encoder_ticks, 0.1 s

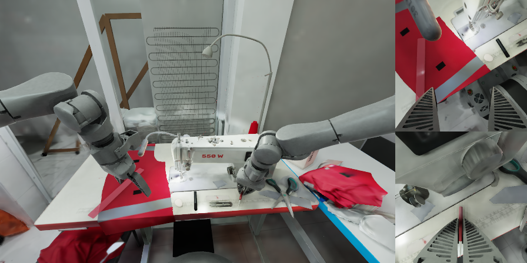R joints 36 -52 -138 -118 161 10 -47, 365 -194 35, 29 2 -96, -42 -89 -15, 8. L joints -5 75 74 -119 -149 72 63, 291 242 162, 18 -9 -98, -46 -89 0, 119. Base. Camera -116 26 630, 87 -3 -50, -3 -100 1
2454,1462,478,710,3879,2165,1518,8,1990,2900,2887,699,357,2870,2769,119,0,0,2048

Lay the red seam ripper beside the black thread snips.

2441,1468,478,717,3876,2170,1526,2,1990,2900,2887,699,357,2870,2769,119,0,0,2048
